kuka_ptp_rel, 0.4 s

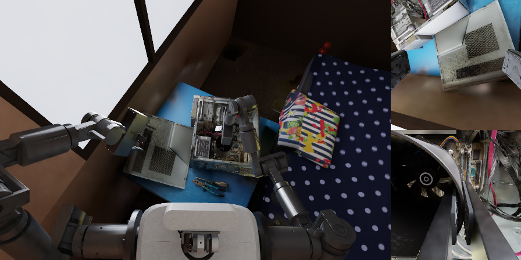R joints 151 -100 -104 -64 9 125 -63, 513 -151 176, 0 -1 -100, 99 -11 0, 4. L joints 111 -93 57 112 1 27 92, 380 210 453, 24 -31 -92, -79 49 -37, 94. Camera 7 20 1339, 42 -1 -91, 1 -100 2

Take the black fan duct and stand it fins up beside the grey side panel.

R: PTP_REL {A1 1.74, A2 -0.26, A3 0.48, A4 -0.47, A5 0.15, A6 2.18, A7 0.27}
R: GRIP(0.0)
